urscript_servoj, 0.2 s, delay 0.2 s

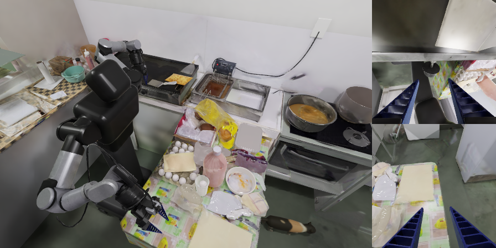R joints -19 -66 -6 -124 -45 76 -51, 486 -376 251, 79 -7 -61, -9 -100 0, 51. L joints 105 34 60 -101 138 85 71, -119 462 251, 32 -23 -92, 93 23 27, 59. Camera 661 -565 1108, -26 64 -72, 93 38 0
servoj([-0.3341, -1.1470, -0.1044, -2.1575, -0.7876, 1.3305, -0.8917]) # right
rq_move(128) # right
servoj([1.8301, 0.5957, 1.0534, -1.7563, 2.4171, 1.4827, 1.2360]) # left
rq_move(110) # left

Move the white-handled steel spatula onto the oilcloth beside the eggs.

rq_move(131) # right
servoj([1.9453, 0.9125, 1.1149, -1.6467, 2.4548, 1.4995, 0.9329]) # left
rq_move(107) # left
